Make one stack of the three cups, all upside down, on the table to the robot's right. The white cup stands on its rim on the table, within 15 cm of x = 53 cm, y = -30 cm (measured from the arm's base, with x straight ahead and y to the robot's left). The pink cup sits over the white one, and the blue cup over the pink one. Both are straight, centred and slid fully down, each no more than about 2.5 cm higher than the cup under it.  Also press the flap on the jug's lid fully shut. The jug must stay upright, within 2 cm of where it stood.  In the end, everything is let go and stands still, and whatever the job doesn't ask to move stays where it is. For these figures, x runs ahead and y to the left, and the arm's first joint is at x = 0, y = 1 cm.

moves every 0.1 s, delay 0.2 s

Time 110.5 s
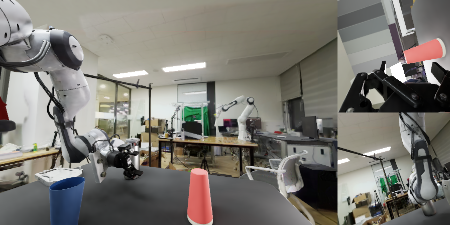C495 R473542375587501451513596525087e404447336

R463500495484500512500
R461501496484499513500
R459503496483499514500
R464501496484500512500
R462502496483499512500
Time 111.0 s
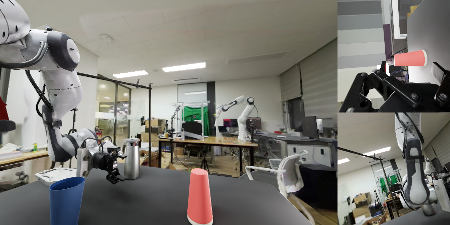C495 R458547374587507452496600508087e401446335

R460504496482499513500
R466504496484499511500
R464506495483499512500
R462508495481499513500
R468507495484499510500
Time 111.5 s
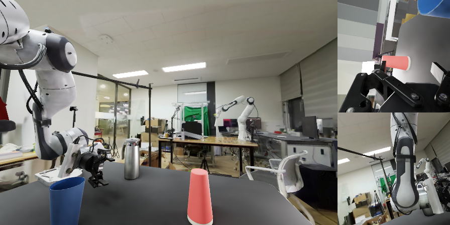C495 R444550373586514451479597490087e399447334

R466508495482498511500
R463510493481498512500
R471507494484499510500
R468508493482498511500
R466508491480498513500
